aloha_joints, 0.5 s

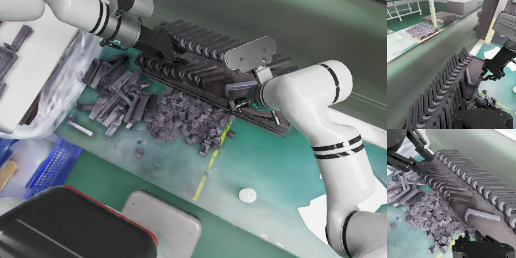R joints 66 85 -111 -72 -108 -85 173, 441 -89 163, 22 27 -94, 78 -62 0, 19. L joints -53 -65 114 91 89 59 -172, 449 78 247, 38 -55 -74, -82 -57 0, 27. Camera 176 -93 763, 24 12 -96, 45 -89 0
[-0.924, -1.139, 1.990, 1.591, 1.552, 1.031, -2.996, 0.42, 1.148, 1.487, -1.943, -1.256, -1.879, -1.476, 3.025, 0.30]

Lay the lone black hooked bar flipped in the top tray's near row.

[-0.924, -1.139, 1.990, 1.591, 1.552, 1.031, -2.996, 0.43, 1.183, 1.505, -1.948, -1.183, -1.913, -1.457, 3.091, 0.00]
